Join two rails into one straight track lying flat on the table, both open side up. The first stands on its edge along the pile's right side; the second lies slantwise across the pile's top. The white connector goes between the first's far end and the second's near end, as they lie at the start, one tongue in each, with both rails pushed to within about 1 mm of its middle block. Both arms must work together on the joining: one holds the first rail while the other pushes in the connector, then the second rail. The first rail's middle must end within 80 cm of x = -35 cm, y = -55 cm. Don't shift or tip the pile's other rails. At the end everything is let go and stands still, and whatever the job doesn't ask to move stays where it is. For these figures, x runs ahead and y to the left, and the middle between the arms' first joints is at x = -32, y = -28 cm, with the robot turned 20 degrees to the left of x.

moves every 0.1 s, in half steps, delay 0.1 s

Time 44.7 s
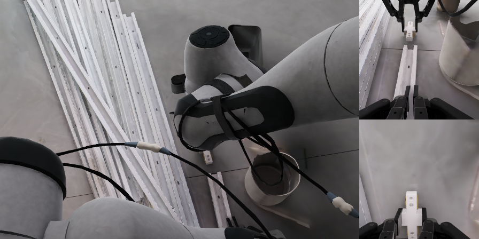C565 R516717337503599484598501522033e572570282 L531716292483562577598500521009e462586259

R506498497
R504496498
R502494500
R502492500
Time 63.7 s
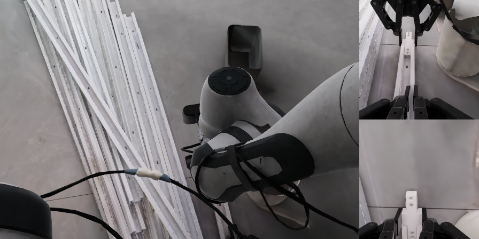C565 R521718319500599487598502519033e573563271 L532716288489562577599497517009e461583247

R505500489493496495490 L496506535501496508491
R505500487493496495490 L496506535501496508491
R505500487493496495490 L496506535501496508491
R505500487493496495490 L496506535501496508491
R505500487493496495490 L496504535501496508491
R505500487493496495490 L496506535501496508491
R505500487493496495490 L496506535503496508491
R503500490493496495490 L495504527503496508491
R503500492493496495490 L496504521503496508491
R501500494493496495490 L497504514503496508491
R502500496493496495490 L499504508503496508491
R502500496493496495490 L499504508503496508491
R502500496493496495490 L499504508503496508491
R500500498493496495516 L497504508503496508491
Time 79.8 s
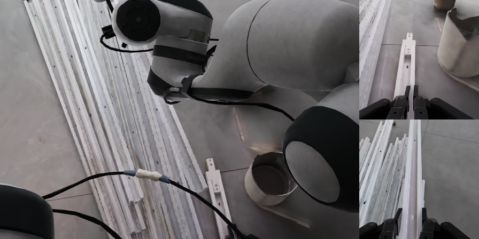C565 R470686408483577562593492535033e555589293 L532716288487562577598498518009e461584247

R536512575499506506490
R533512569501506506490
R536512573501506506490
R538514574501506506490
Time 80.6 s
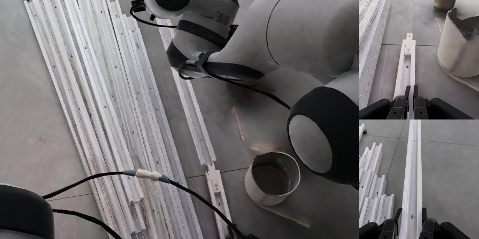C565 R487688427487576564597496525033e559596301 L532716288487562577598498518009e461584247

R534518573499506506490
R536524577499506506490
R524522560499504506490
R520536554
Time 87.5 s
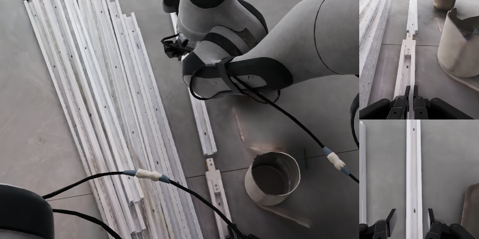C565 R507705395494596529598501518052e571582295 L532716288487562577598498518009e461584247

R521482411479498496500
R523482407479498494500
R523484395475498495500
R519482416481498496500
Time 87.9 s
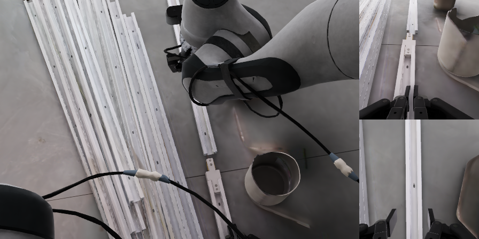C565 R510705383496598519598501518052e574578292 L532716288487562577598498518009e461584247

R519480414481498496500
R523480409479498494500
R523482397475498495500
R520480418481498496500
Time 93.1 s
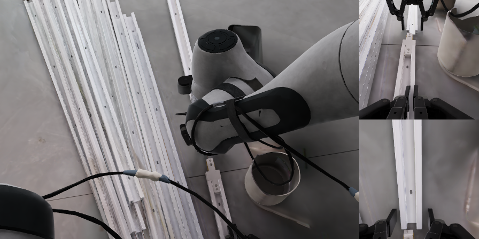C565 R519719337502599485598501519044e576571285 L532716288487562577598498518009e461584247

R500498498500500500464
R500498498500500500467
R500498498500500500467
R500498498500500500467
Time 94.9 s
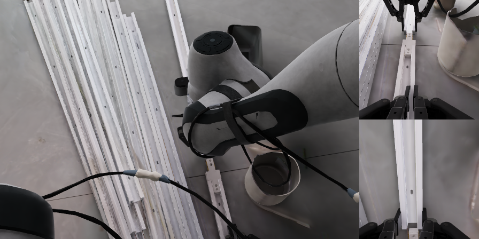C565 R517718336502599485598500518033e576571285 L532716288487562577598498518009e461584247

R505502489
R505502489
R505502491
R505502491
R503502492
R503502494
R502502496
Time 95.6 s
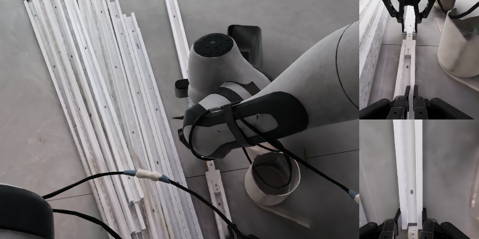C565 R517719335503599485598500518033e576570284 L532716288487562577598498518009e461584247

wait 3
L500502500500500504491
L500504500503498506491
R502502496 L500504500503498506491
R503502494 L500504500503498506491
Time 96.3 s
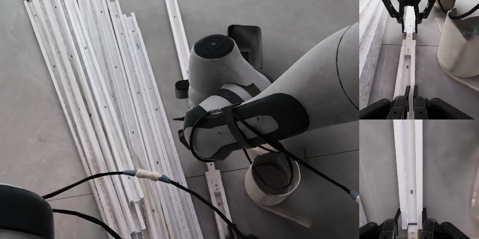C565 R518719335503599485598500519033e576570284 L532716288487562577598498518009e461584247

R503502490 L500504500503498506491
R503502488 L500504500503498506491
R503502488 L500504500
R503502486 L500506500
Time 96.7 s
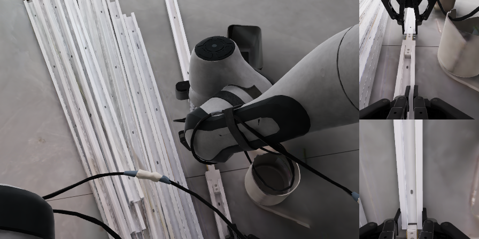C565 R518719334502599486598500519033e576570283 L531715288487561578598499518009e461584246

R502502484 L500508500
R504502479 L498508500
R504502477 L498506500
R503502476 L498504498
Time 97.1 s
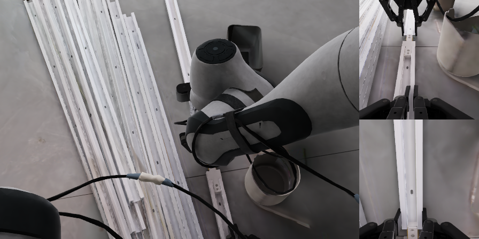C565 R518719333503599486598500519033e576569282 L532716288485560579598500518009e462585246

R501502476 L498504498e499498488
R500500500500500500490 L500500500500500500491
R500500500
hold
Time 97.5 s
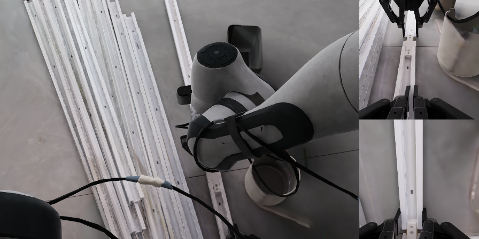C565 R519719331503599486598500520033e576568282 L532716288484560578598501519009e462585245

hold
hold
Le499498512
Le499498512
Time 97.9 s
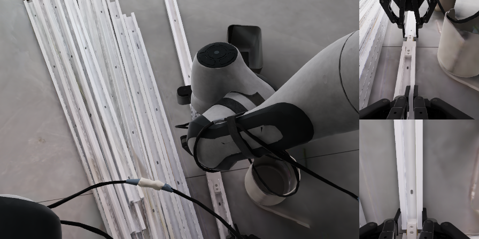C565 R519719331503599486598500520033e576568282 L532716288484560579598501519009e462585245

hold
R498500498498502500490 L500502500496500498491
R497498494496502498490 L500506500
R499498492 L500504500
R499498488 L500504500
R501498486 L500504500
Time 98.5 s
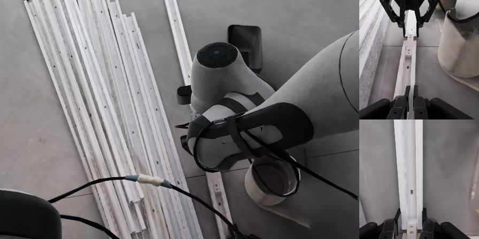C565 R519719331503599486598500520033e576568281 L532716288484561578598501519009e462585246

R500498482 L500504500
R500498480 L500504500
R502498478 L500504500
R501498476 L500504500
R501498476 L498504502
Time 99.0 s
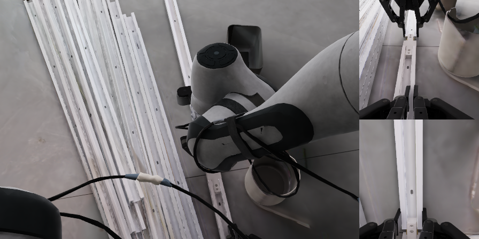C565 R519719331503599486598500520033e576568281 L532716288484561578598501519009e462585246

R501498476 L498504502
R501498476 L498504504
R502498478 L498504504e497494490
R500498478 L497504506e495494490
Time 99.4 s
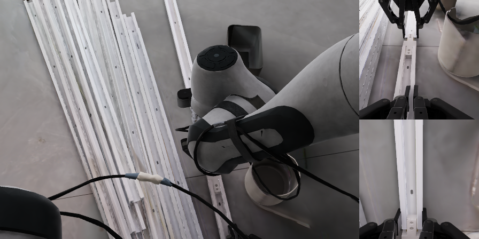C565 R519719329503599486598500520033e576568281 L532716288484561578598501519009e462585246

R500498478 L497504506
R500498478 L495504509
R500498478 L495504511498502498491
R500498478 L493504513
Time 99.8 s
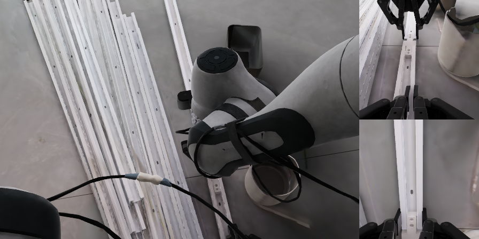C565 R519719328503599486598500520033e576567280 L532716288484561578598501519009e462585246

R500498478 L493504515
R498498478 L492504517
R500498476 L492504519
R499498474 L492504519
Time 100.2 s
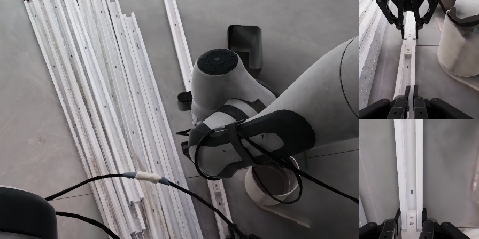C565 R520719327503599486598500520033e576567280 L532716288485562577598500518009e462584246

R499498472 L490504523
R499498470 L489504525
R499498470 L489504525e497496488
R499498470 L489504525e499496488
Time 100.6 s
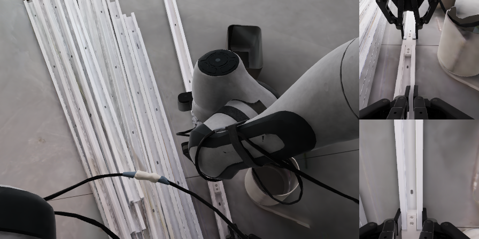C565 R520719327503599486598500520033e576567279 L532716288486563577598500518009e461584246

R499498470 L489504525
R499498470 L489504525
R501498472 L489504525
R500498480 L489504525
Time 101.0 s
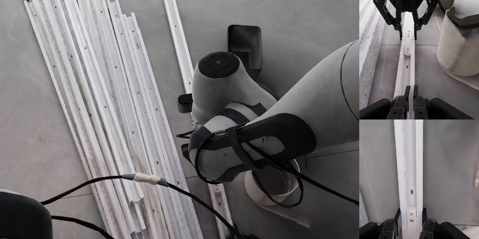C565 R519719326503599486598500520033e576567279 L532716288487563577599500517009e461583245

R500500480 L489504525
R500500480 L489504525
R500500480 L489504525
R500500480 L489504525
R500500480 L489504525
R500500480 L489504525
R500500480 L489504525
R500500480 L489502525
R500500480 L489502525
R500500484 L492502521
R501500488 L494502517
R501500492 L495500513
R502500496 L499500508
R502500496 L499500508
R502500496 L499500508
R502500496496502498517 L499500508502498502514
R502500496496502498517 L499500508502498502509
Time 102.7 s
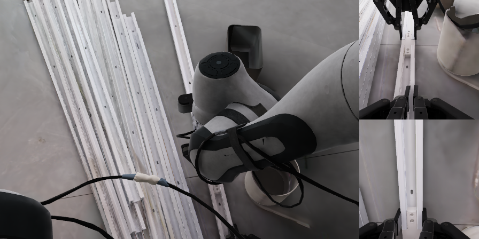C565 R519718326502599486598500520033e576567279 L532716288487563577599500517009e461583245

R502500496496502498517 L499500508502498502509
R498498504498502500512 L498500504
R496494521 L498500496
R495492525 L501498490
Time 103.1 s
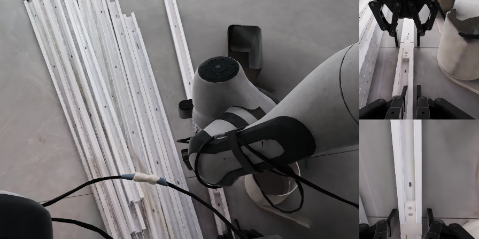C565 R520719322504599483598500519050e576567279 L531716291486562577599500517018e461584245

R495492525 L503496490
R496494523 L503496492
R498496516 L502496498
R501500508 L500496504
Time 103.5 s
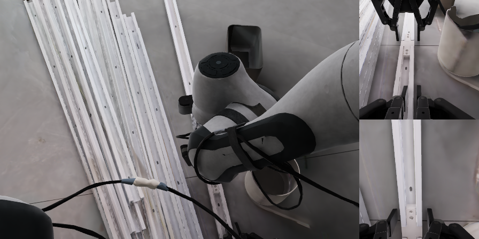C565 R519718325502599485598500518050e576567279 L532717289486562577598500517018e461584244

L498496504
R502488500 L499486506
R500474500 L500476504
R498460504 L500466504
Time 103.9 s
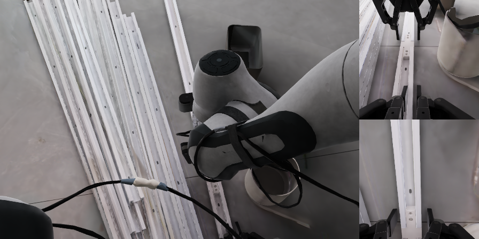C565 R519718326502599485598500518050e576566278 L532716289486562577598500518018e461584244

R498448504 L500458504
R497432510 L497452506
R498420518 L497446508
R498416522 L491448513
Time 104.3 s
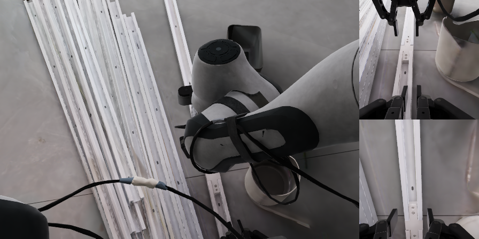C565 R519711327503599484599500517050e576564274 L533712290485561578598501518018e460583244

R497420524 L486454518
R496432521 L480462518
R497456512 L475474515
R497468508 L477482508
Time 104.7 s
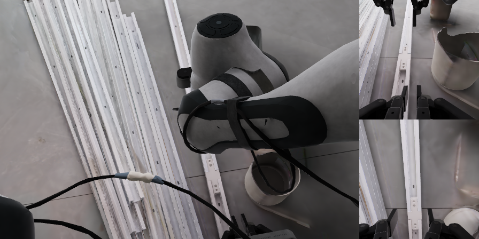C565 R518699331503599485599499517050e577561268 L534707292486561578598500518018e458580244

R497474506 L478488502
R497476506 L480490500
R497474508 L482490500
R497474508 L484490500
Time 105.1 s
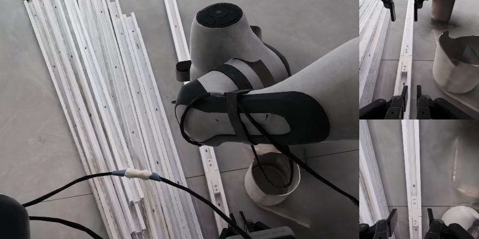C565 R518696332503599485599499517050e577560266 L533706293485561578598501518018e458579245

R499476508 L486490499
R499476506 L490492499
R499478506 L496496498
R498482504
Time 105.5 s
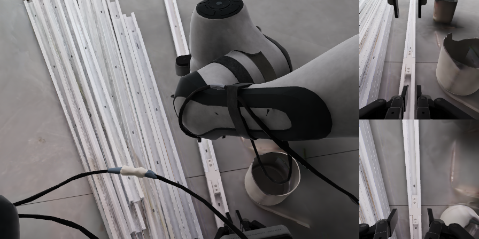C565 R518693333503599485599499517050e577559265 L531705293485561578598501518018e456578245

R498488502 L504504498
R498492500 L506504499
R498496500 L506504501
R498496500 L506504501
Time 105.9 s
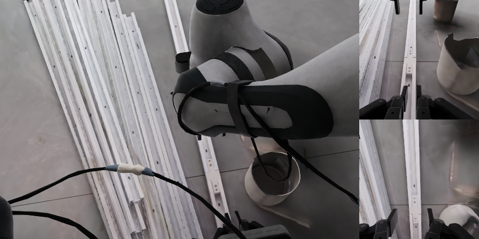C565 R518691334503599485599499517050e577559265 L530705293485562577598501518018e455577245

L506504501
L504504502
L504504502
L504502504
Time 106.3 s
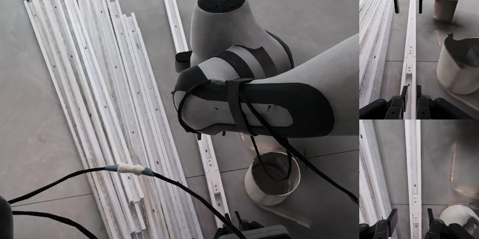C565 R518691334502599484598500518050e577559265 L530705292485562577598501518018e455577245

L504502504
L504502504
L504502504
L504502502
L504502502
L504502502
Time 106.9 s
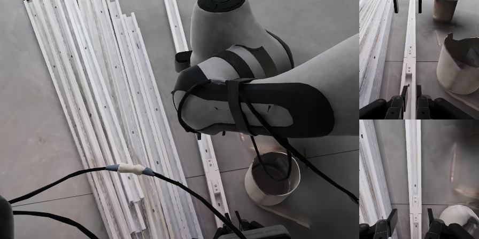C565 R518691334502599485598501519050e578559264 L530705293486562577598501518018e455577245

L506502501
L506500499
L504500500
hold
hold
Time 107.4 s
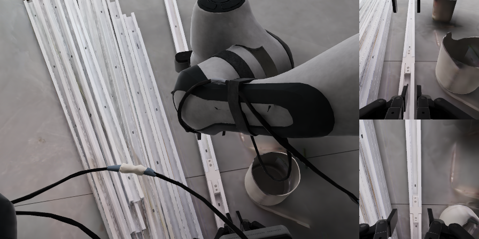C565 R518691334502599485598501519050e578559264 L531705293486562577598501517018e456577245

hold
hold
hold
hold
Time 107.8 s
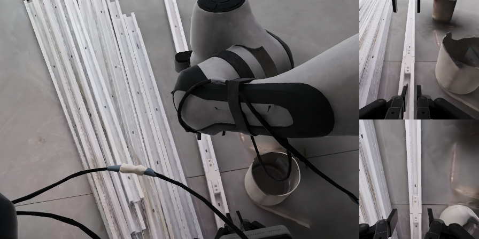C565 R518691334502599485598501519050e578559264 L531705293486562577598500518018e456577245

hold
hold
hold
hold
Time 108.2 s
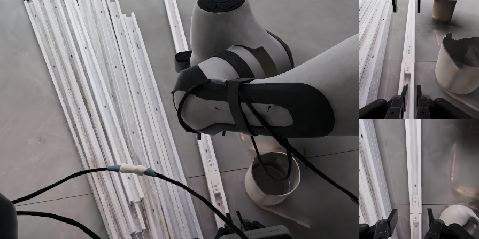C565 R518691334502599485598501519050e578559264 L531705293486562577598500518018e456577245

hold
hold
hold
hold
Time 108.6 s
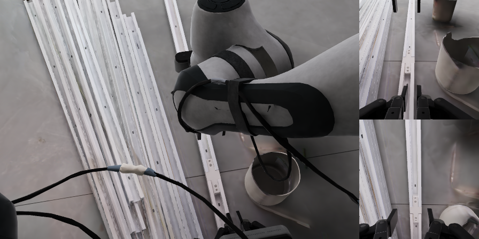C565 R518691334502599485598501519050e578559264 L531705293486562577598500518018e456577245

done
